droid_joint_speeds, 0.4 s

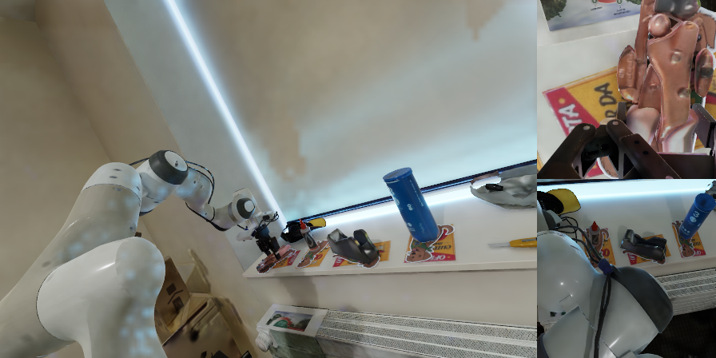R joints 47 48 -15 -88 13 132 29, 573 388 25, -3 -5 -100, 6 100 -5, 62. Camera 44 -459 400, 64 77 -4, 67 -59 -45

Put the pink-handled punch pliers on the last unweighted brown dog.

[-0.01, 0.06, 0.02, 0.01, 0.01, 0.06, 0.00, 0.75]
